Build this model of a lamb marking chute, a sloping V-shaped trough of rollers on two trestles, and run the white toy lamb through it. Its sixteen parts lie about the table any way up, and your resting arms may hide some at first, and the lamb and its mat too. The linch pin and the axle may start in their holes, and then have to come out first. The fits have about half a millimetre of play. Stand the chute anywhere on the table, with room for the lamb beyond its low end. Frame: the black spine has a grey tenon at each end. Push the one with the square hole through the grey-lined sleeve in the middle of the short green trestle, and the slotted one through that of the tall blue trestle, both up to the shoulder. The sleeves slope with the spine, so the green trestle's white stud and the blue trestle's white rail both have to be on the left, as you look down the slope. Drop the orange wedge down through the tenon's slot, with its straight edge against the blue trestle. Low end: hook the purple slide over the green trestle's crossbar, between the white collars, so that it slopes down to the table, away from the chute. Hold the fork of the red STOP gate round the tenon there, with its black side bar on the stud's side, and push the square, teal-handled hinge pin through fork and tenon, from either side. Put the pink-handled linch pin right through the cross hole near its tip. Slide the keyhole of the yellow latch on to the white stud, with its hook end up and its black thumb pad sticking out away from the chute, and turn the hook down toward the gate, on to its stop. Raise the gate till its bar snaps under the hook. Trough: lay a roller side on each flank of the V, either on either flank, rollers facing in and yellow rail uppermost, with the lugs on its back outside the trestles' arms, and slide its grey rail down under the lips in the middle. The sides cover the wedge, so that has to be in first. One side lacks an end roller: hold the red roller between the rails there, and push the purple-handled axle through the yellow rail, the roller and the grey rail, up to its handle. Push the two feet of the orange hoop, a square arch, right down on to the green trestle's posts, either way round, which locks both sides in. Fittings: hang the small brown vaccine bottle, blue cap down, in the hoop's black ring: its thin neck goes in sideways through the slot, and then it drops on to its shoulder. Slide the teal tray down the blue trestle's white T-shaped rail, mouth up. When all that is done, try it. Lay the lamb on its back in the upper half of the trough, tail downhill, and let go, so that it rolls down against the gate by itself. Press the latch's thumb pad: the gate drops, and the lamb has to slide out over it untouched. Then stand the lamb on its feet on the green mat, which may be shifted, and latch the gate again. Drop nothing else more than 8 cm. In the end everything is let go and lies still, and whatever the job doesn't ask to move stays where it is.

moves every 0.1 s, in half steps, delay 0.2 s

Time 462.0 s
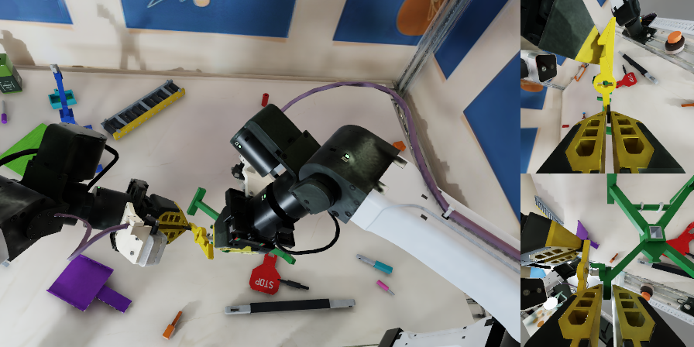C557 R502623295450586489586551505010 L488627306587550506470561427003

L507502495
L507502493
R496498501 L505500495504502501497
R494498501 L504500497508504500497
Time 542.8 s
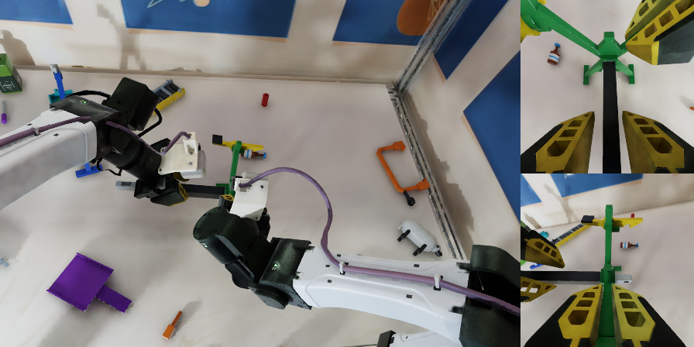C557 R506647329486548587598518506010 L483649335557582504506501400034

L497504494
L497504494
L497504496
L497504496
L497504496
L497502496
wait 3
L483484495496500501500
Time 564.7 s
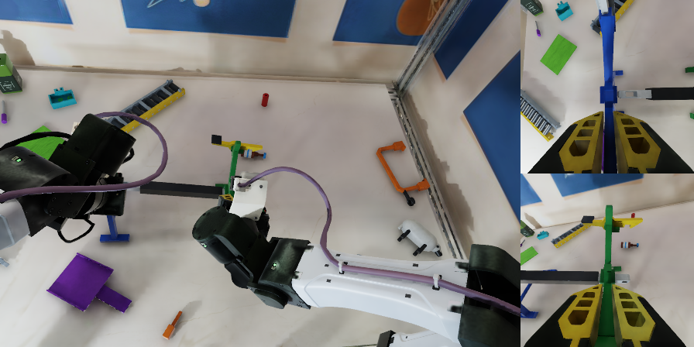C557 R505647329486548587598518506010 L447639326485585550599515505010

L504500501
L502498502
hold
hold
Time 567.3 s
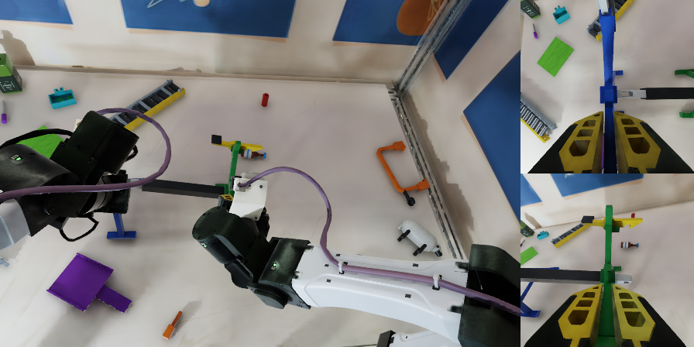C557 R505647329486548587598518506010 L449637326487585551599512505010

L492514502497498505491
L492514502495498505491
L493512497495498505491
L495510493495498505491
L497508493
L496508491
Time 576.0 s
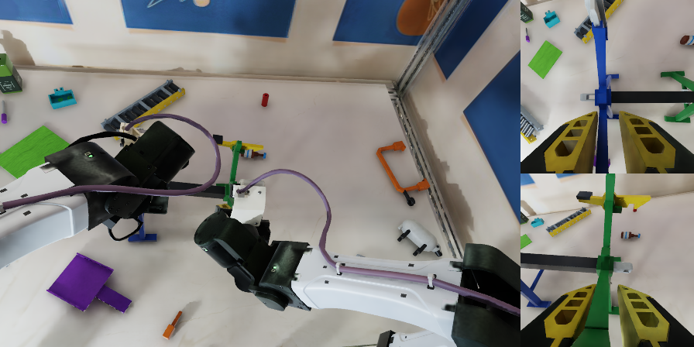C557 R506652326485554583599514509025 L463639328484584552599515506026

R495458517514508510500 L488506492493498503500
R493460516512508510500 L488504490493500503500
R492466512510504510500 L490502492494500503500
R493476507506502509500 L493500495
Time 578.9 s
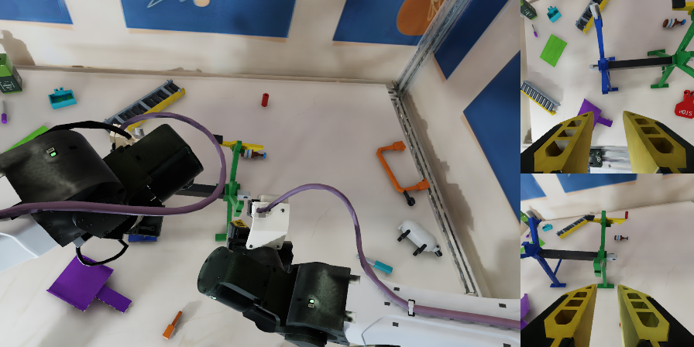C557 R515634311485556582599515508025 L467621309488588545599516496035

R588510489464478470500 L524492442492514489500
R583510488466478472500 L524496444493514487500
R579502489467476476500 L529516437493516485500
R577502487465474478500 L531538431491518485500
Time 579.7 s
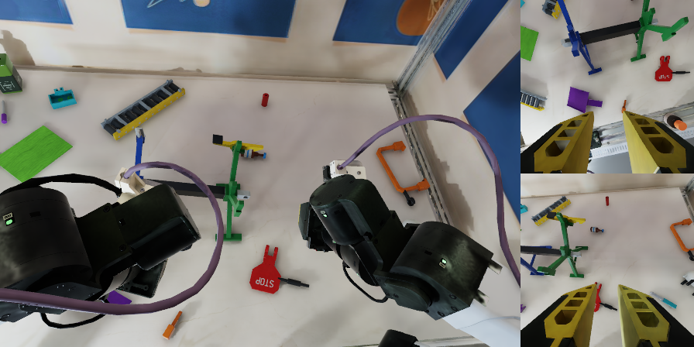C557 R544626315489575565599507509025 L473625290503592538597506476035

R567498487469474486500 L527564458496510491500
R565494489469474488500 L525548471498508490500
R564498494468476490500 L521538480498504490500
R539508490472478493500 L515530485498502492500
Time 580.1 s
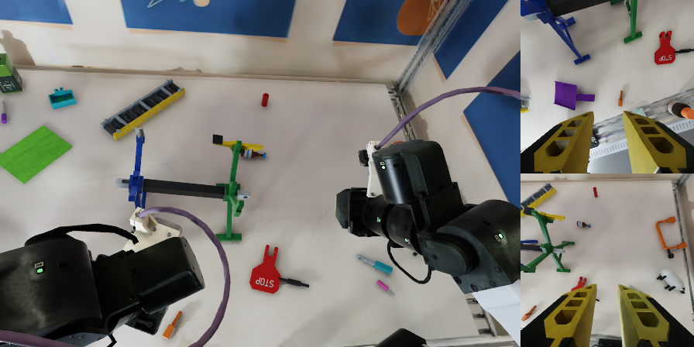C557 R558621317492581558600503509025 L475635283506594534595505469035

R534508497477484496500 L519532482498504490500
R538502505481492498500 L522536479498504488500
R557490522483504497500 L524544477498506488500
R542496518485504499500 L523536481498504488500
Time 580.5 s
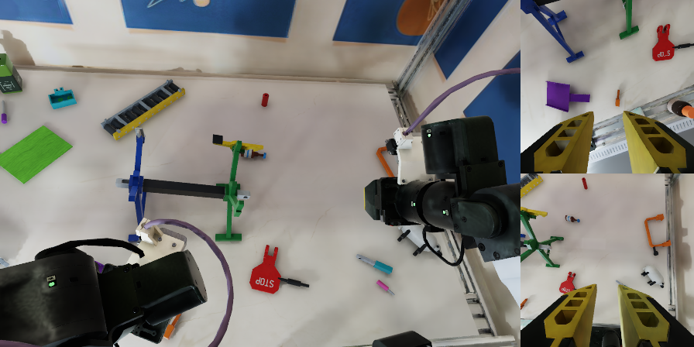C557 R568618319496586552600500509025 L477639281509594533594503467035

R515508505488496500500 L519548474497506493500
R497518493488490502500 L514562465495508495500
R490518492489490504500 L508574458493510497500
R488518492489490504500 L507568462493508497500
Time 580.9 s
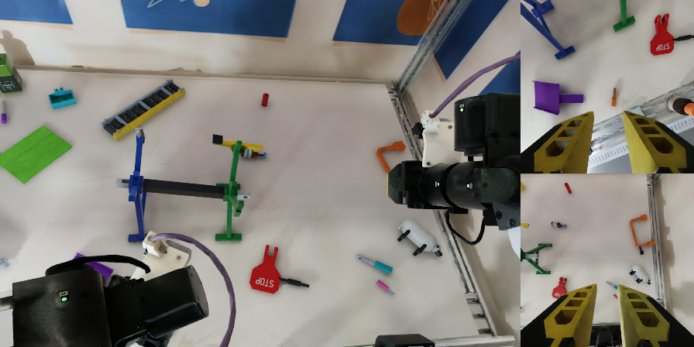C557 R575615322501586550600498503025 L478646278511594531593501464035

R489518494491490504500 L511554473495506495500
R489516496491490504500 L512546479497504494500
R491516498493492503500 L511542484497504496500
R495514497493496503500 L507540484
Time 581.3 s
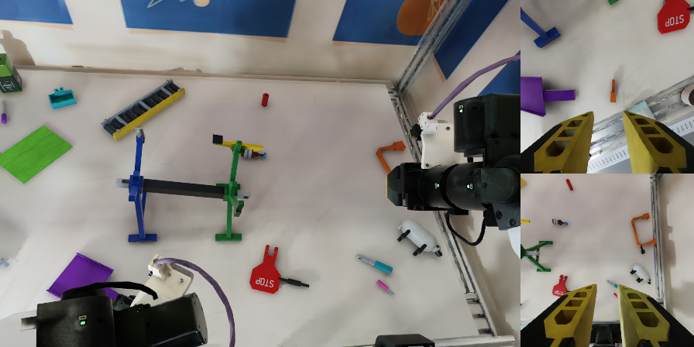C557 R574616321499587549600498505025 L478654274511595528592501460035

R498508498 L505538485
R500506498 L503540485496502501500
R500504498 L503538485
L501538485
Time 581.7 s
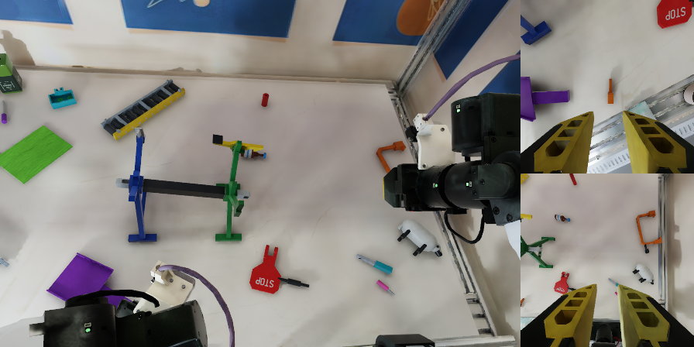C557 R573617321496588546600500508025 L479658273512595528591500458035

L501536484496502501500
L499532486
L500526488
L500522490
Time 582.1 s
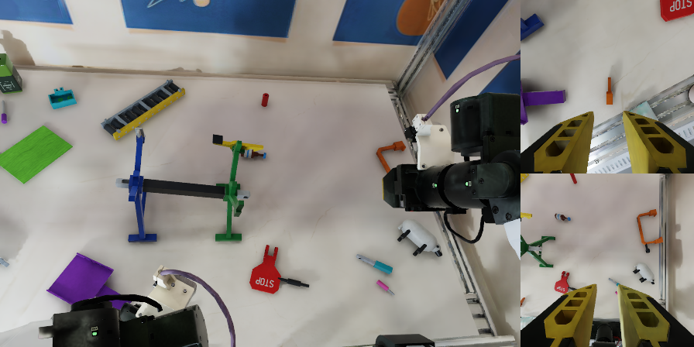C557 R573617321496589546600500508025 L479660272512596527591500458035

L498520490
L496522489
L496522489
L496518491
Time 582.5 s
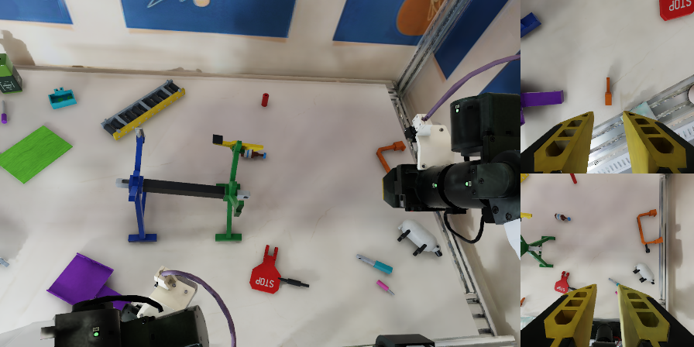C557 R573617321496589546600500508025 L479661272513596527591500458035

L499508496
L502502498
hold
hold
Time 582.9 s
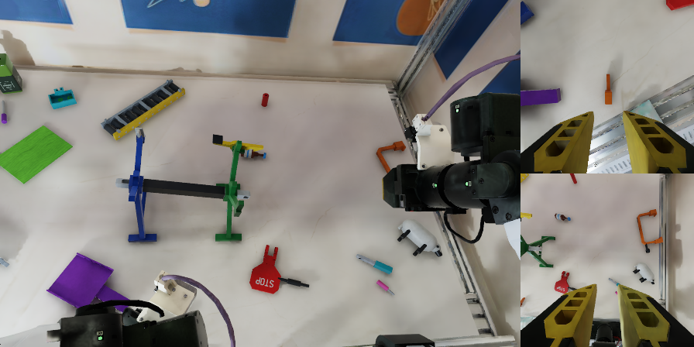C557 R573617321496589546600500508025 L479663271512596526591500458035

hold
hold
L505510507502502498500
L513518514501502496500
L515526515
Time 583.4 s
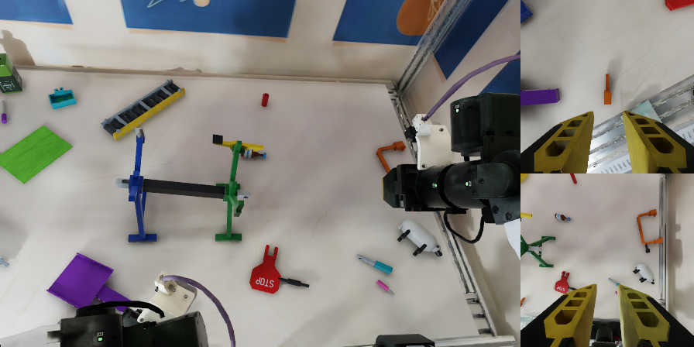C557 R573617321496589546600500508025 L479663271512596526591500458035

L515528515
L511518514
L507516513
L505514513
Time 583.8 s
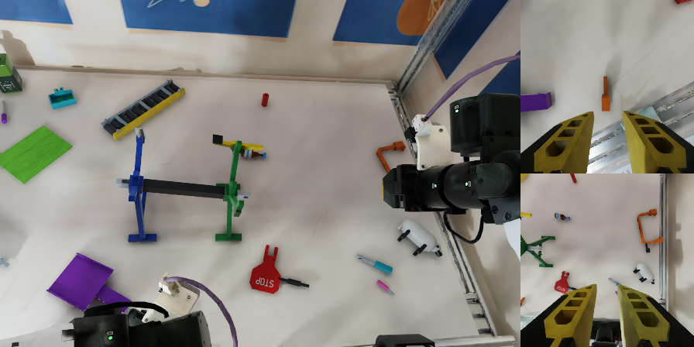C557 R573618321496589546600500508025 L480668271513596525591499458035

L502516512502502500500
L500518510500502502500
L502514510
L498514511500502502500
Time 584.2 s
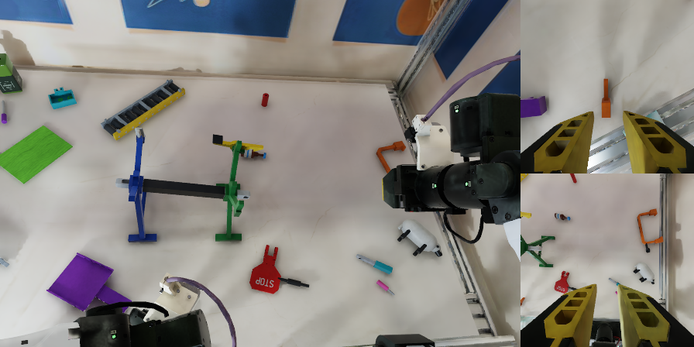C557 R573618321496589546600500508025 L480671272513596525591499458035

L498514511
L498510509
L500504508
L502500508
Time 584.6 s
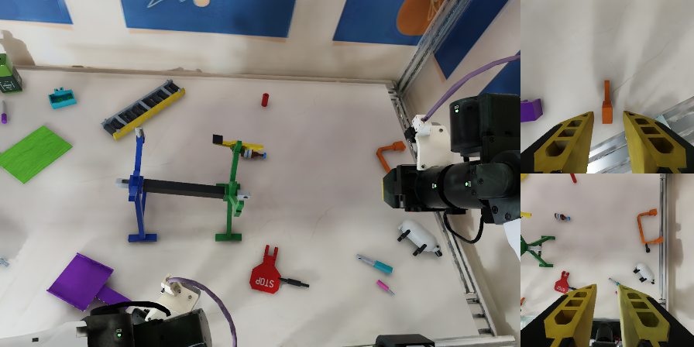C557 R573618321496589546600500508025 L480673273512596525591500458035

L502500508
L500500508
L500500508
L499500506
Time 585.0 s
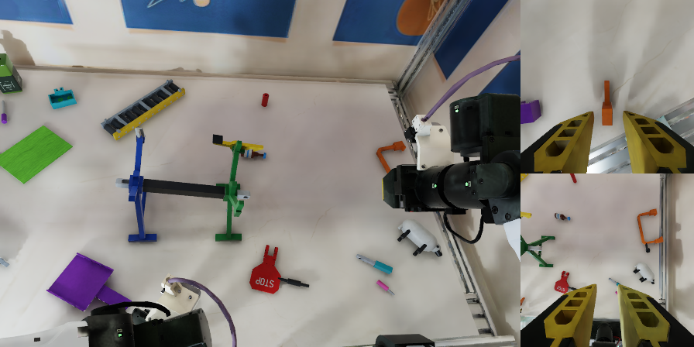C557 R573618321496589546600500508025 L480673273513596525591499458035

hold
hold
hold
L500498500500498502464
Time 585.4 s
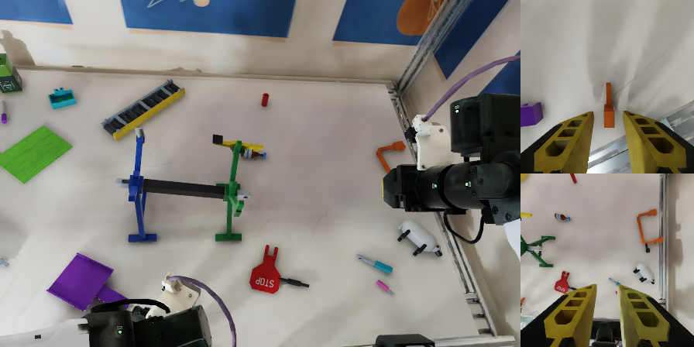C557 R573618321496589546600500508025 L480673274512596525590500457035

L500498500500498502464
L500498500500498500487
L500498500500498500490
L500498500500498500490
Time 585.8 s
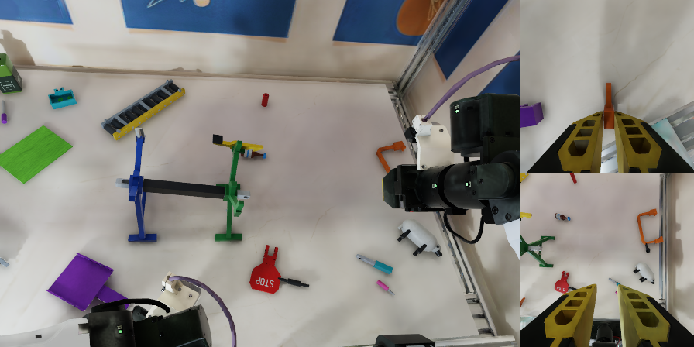C557 R573618321496589546600500508025 L480673274512596525590500457011

L500498500500498500490
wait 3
L504498501
L504498501
L504498501
hold
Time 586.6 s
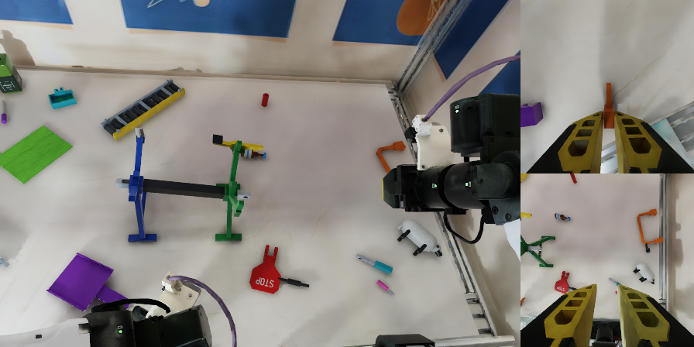C557 R573618321496589546600500508025 L480673274512596525590500457011

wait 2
L485482497497500507490
L470466494494500513490
L468432494492498512490
L469406496489496508490
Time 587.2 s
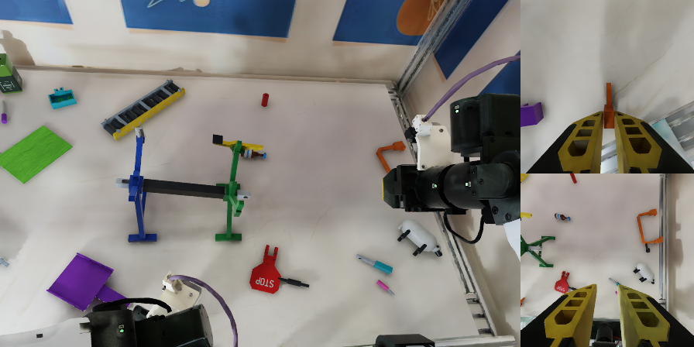C557 R573618321496589546600500508025 L480672274511596525591501458011

L478380500490492502490
L480368502487492498490
L487370505489492496490
L492374510491492494490
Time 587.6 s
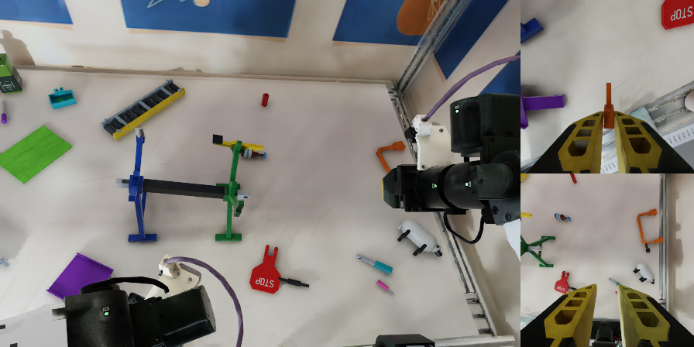C557 R573618321496589546600500508025 L481654276513596524592497461011

L487414498491496498490
L480452490490498502490
L473450485482496503490
L473418489476492501490
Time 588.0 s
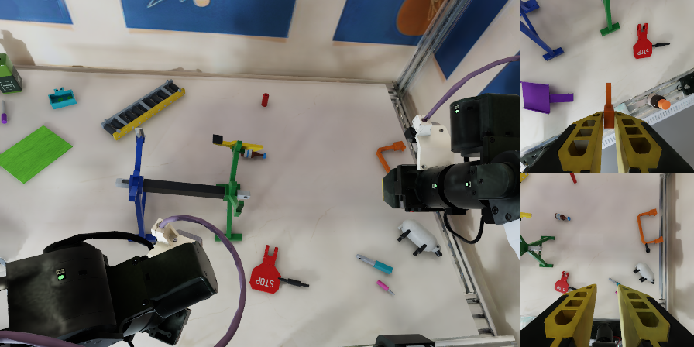C557 R573618321496589546600500508025 L484636279518595524593491466011

L489380506469482486490
L494376513463476477490
L487400529454466470490
L487420537446460464490
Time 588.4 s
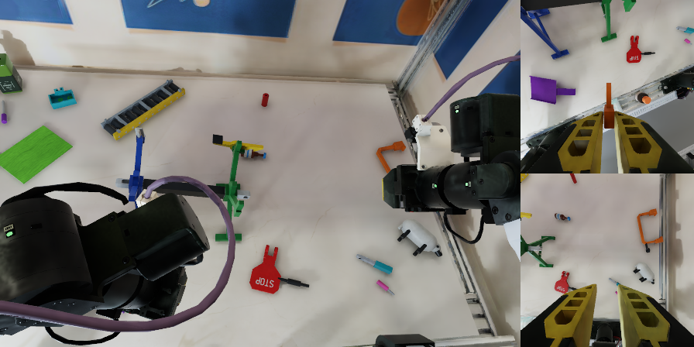C557 R573618321496589546600500508025 L484618284525595518595479477011

L481452549441456460490
L483470550441454456490
L481486550441454456490
L483488550442454454490
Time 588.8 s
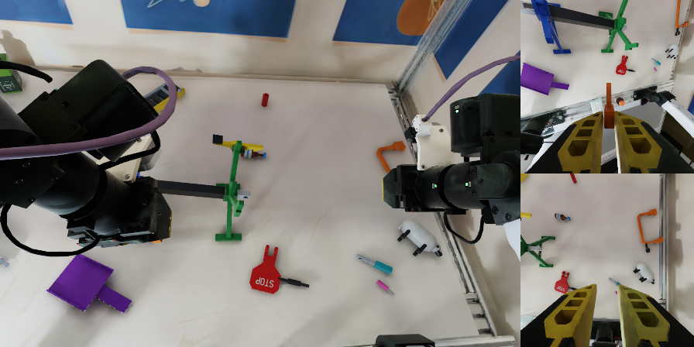C557 R573618321496589546600500508025 L478607299541591506590459516011

L482488554444452454490
L482486556444452452490
L483484560444450452490
L483482562443448450490
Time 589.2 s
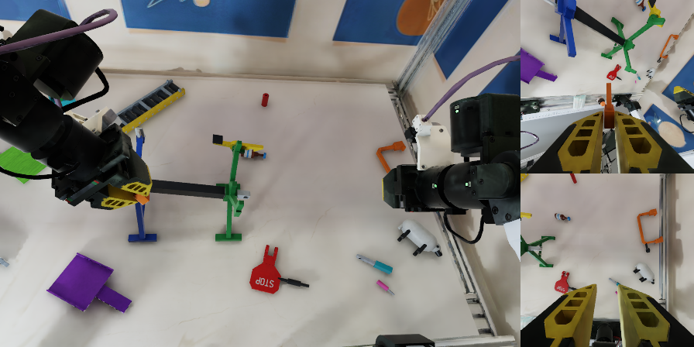C557 R573618321496589546600500508025 L472608311555584499573452548011

L482482565445448449490
L482482567445448449490
L482488567447448449490
L482494567447448447490
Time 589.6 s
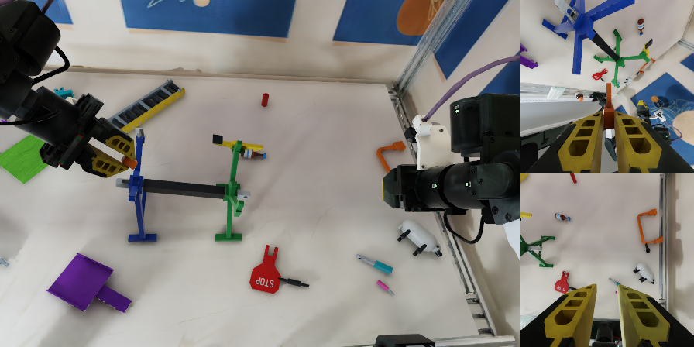C557 R573618321496589546600500508025 L465609324570571500544456578011

L482512556450452451490
L481532549450456453490
L491544526458468461490
L496542513467478468490
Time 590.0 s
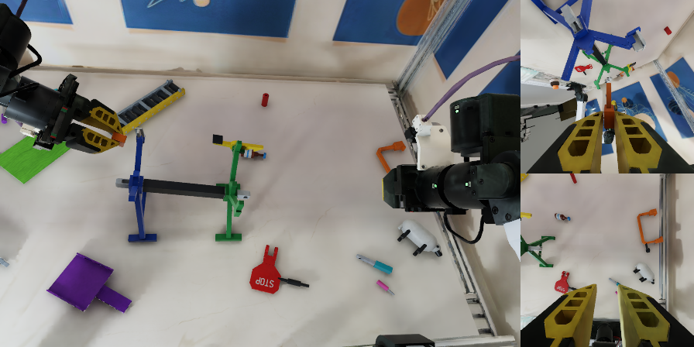C557 R573618321496589546600500508025 L459612333582558505514472595011

L503536504476486472490
L504534499479488474490
L501542496479488476490
L499548494479488476490
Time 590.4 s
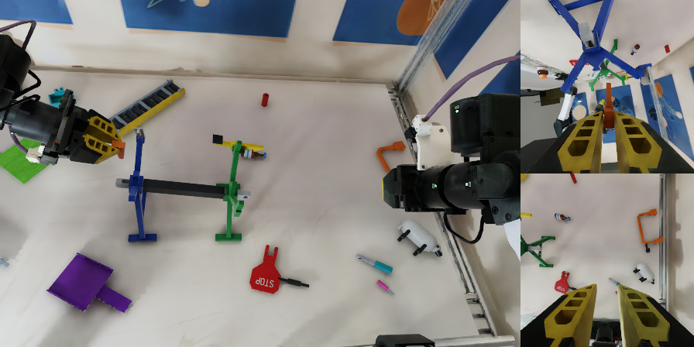C557 R573618321496589546600500508025 L458621334586551505502486599011

L497548493482490479490
L496542491484494483490
L501526494491496483490
L505512495493498485490
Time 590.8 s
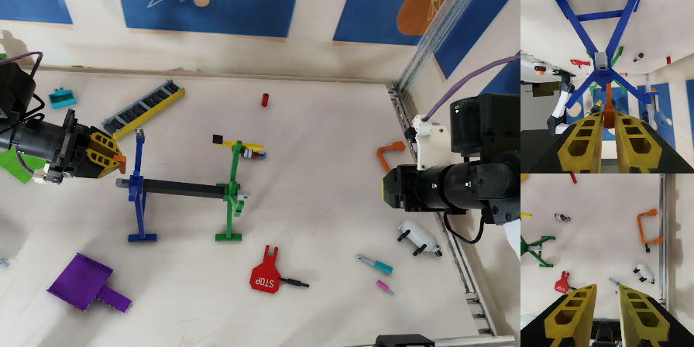C557 R573618321496589546600500508025 L456629333588548505497496600011

L505500495495498485490
L507496495495498487490
L507496495495498487490
L505496493495498487490
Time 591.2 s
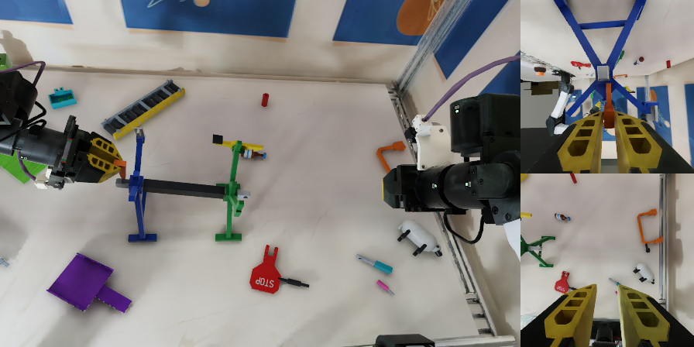C557 R573618321496589546600500508025 L456631333588548505496497600011

L505496493496498489490
L503496495496498491490
L504496497
hold
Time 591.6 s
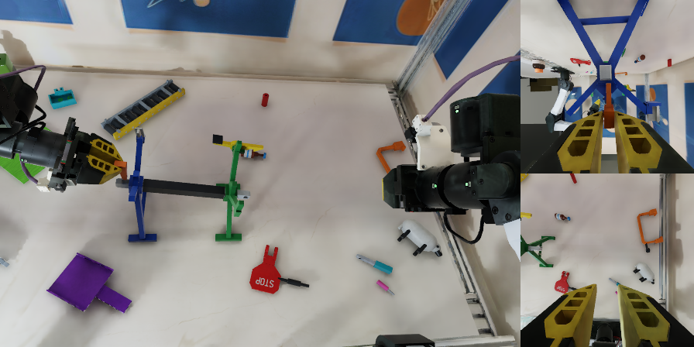C557 R573618321496589546600500508025 L457631333590543505495499600011

hold
hold
hold
R474492513504496499500
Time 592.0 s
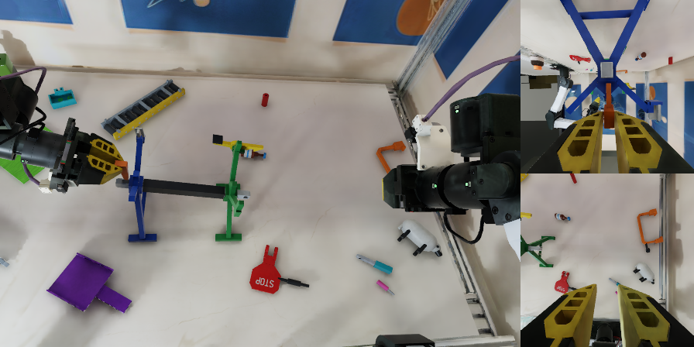C557 R573618321496589546600500508025 L457631332591542505495499600011

R448484524506494497500
R446482529507494497500
R442476536510494498500
R438470536512494500500
R422462539516490499500
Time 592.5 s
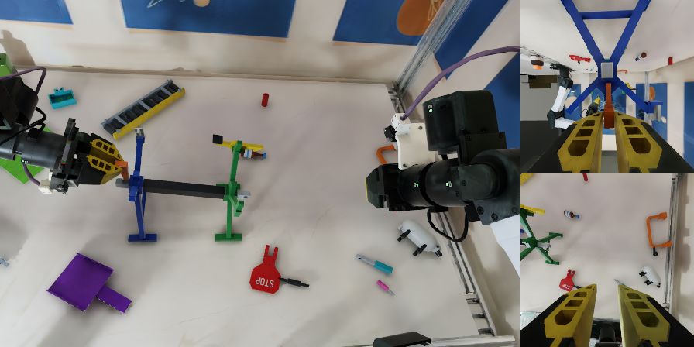C557 R565618321494589545599499514025 L457631332591542505495499600011

R440466536515494501500
R441468534516494501500
R433468531517492503500
R412466531519486504500
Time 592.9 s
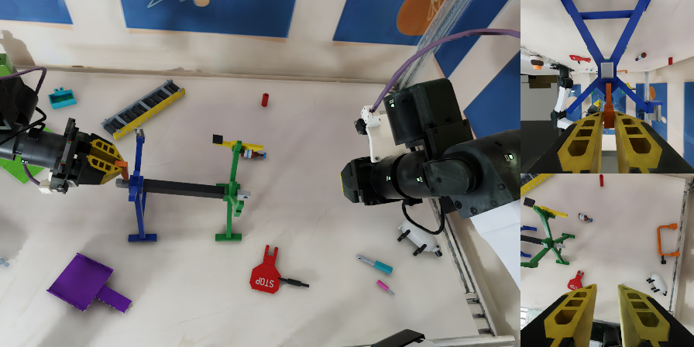C557 R555615323491588546598498522025 L457631332591542505495499600011

R429468532517492505500
R430470530518492507500
R422470529518492507500
R405470526518486509500
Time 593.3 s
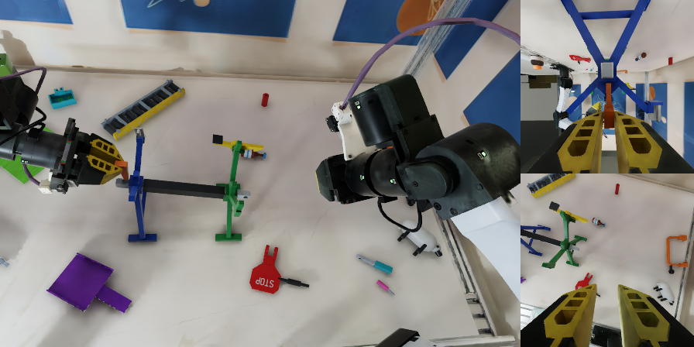C557 R544614323486587548595498531025 L457631332591542505495499600011

R420472530516490509500
R420476528516490509500
R414478527518490511500
R397478524518486511500
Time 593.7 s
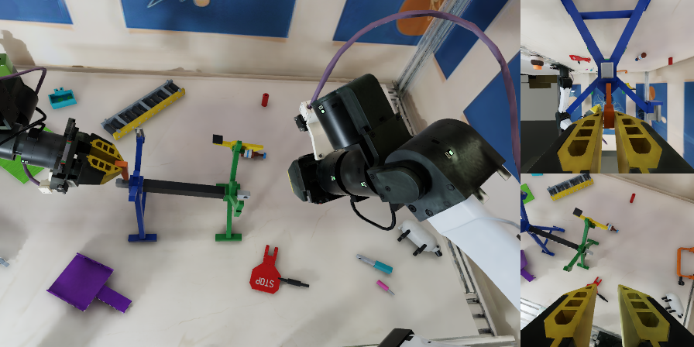C557 R532613323481585549592499539025 L457631332591542505495499600011

R414480527516490511500
R414482529517490513500
R410484528519488513500
R395488524519484515500
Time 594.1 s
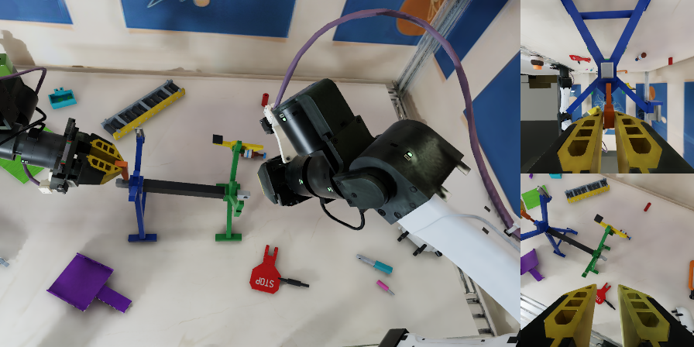C557 R520614323474583549588499547025 L457631332591542505495499600011

R409488526517488513500
R411494525515488513500
R407500524514486511500
R394508520514482511500
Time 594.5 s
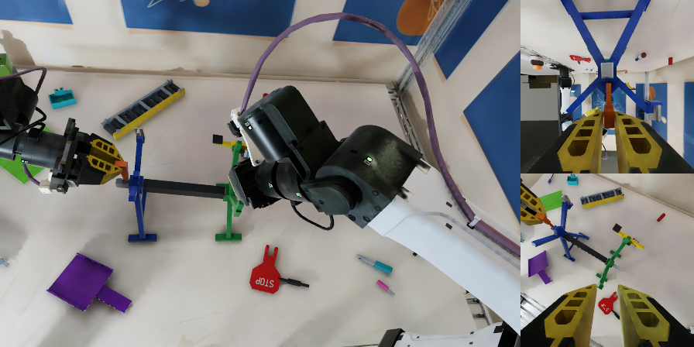C557 R509616323468580550584500554025 L457631332591542505495499600011

R412506519514484510500
R414510517514484511500
R410516511514482510500
R399534505512478508500
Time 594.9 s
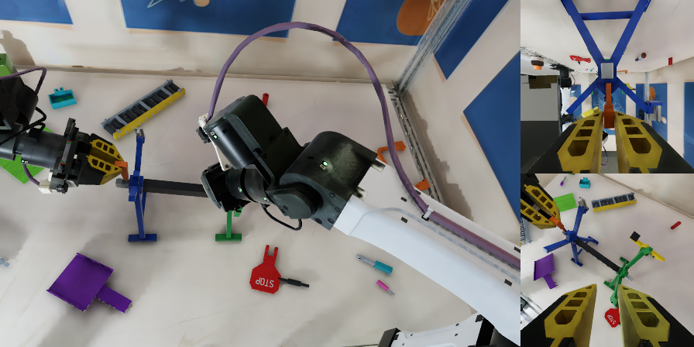C557 R498619324462578549581501559025 L457631332591542505495499600011

R422536505509482504500
R425540502507482503500
R424536498507482505500
R415540494507480507500
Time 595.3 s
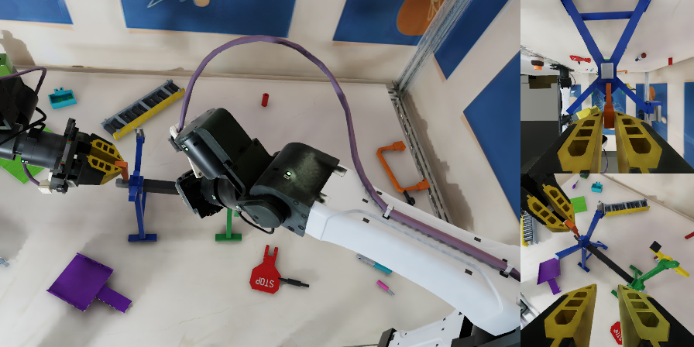C557 R489624323458577548576501565025 L457631332591542505495499600011

R423542492507482505500
R433536492507484505500
R442528495507484505500
R446524496507486505500
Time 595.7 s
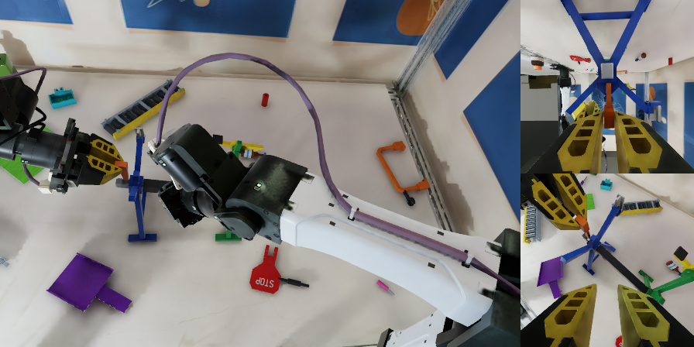C557 R480631321455576546572501570025 L457631332591542505495499600011

R453526497505488503500
R456526496505488503500
R460524495505488503500
R460524495505488503500
